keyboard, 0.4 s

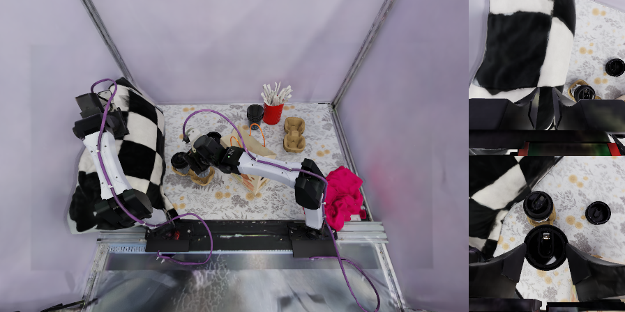R -166 755 438, -64 57 51, 63 0 78, 70. L -449 645 503, -22 71 67, 95 0 31, 24. Camera 957, -2 86 51, 100 2 0

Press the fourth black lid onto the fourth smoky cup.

R> a1 f1 w1 x41 L> x1
